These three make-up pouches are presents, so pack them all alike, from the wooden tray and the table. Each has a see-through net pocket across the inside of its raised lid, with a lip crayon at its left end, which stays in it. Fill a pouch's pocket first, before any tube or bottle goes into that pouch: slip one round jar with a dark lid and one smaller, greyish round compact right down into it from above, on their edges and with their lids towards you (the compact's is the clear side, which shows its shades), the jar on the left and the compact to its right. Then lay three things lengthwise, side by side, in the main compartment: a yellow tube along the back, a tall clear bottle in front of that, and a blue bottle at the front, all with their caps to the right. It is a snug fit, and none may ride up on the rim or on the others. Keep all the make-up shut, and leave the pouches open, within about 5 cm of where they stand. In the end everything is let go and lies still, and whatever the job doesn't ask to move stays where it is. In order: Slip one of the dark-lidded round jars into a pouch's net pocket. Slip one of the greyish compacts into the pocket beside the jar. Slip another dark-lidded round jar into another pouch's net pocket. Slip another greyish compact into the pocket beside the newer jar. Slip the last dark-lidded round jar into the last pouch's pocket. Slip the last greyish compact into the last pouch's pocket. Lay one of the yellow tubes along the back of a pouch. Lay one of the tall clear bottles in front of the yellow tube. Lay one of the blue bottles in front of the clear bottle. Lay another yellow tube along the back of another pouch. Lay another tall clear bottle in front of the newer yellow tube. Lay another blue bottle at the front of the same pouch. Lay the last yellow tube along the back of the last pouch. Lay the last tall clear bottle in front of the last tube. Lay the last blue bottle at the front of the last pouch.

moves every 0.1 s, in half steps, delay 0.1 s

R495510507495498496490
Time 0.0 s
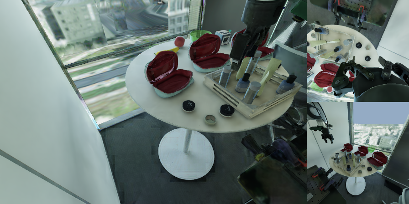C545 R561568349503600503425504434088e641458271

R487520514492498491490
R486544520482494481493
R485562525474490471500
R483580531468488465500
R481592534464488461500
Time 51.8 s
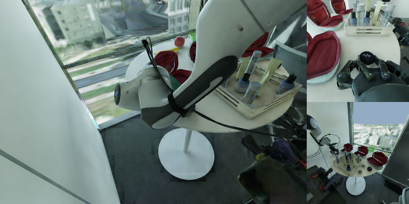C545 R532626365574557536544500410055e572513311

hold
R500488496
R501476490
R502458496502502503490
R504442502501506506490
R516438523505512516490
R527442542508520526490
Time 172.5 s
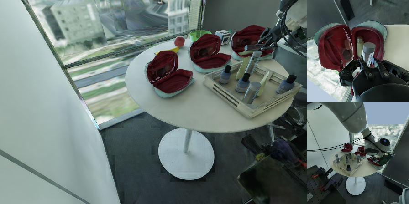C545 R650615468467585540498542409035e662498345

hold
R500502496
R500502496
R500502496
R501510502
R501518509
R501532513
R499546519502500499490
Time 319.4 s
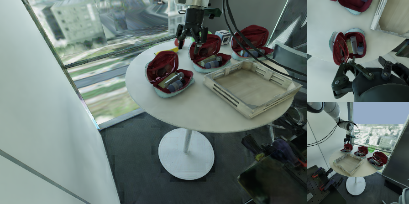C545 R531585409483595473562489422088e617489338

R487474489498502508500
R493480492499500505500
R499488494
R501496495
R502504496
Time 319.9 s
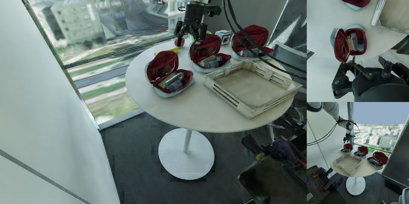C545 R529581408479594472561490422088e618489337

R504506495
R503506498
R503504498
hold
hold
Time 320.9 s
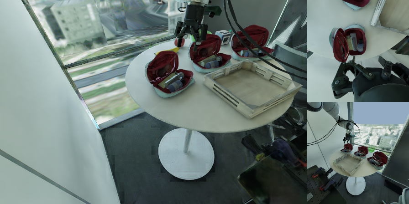C545 R530581407479594471562490422088e618488337

hold
hold
hold
hold
hold
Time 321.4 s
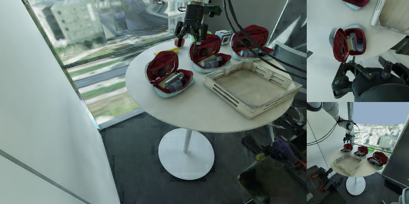C545 R530581407480594471562490422088e618488337

hold
hold
hold
hold
hold
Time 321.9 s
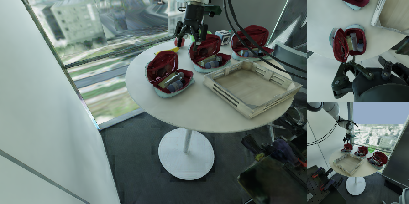C545 R530581407479594472562490422088e618488337

done
